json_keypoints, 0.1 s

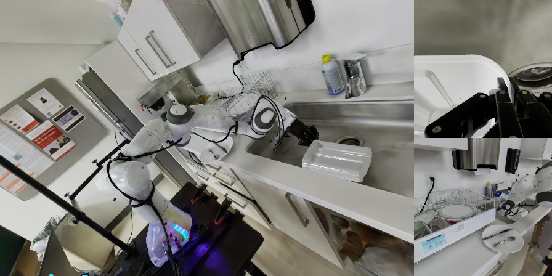R 692 -229 -94, 3 -62 -79, 100 9 -3, 8. Camera 82 -744 615, 31 85 -43, 66 -51 -55
{"arm": {"points": [688.3, -154.6, 0.3, 678.0, -229.9, -93.6, 705.9, -227.4, -94.5]}}

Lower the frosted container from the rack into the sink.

{"arm": {"points": [692.4, -156.9, 1.9, 687.5, -230.7, -93.2, 707.6, -229.1, -93.3]}}
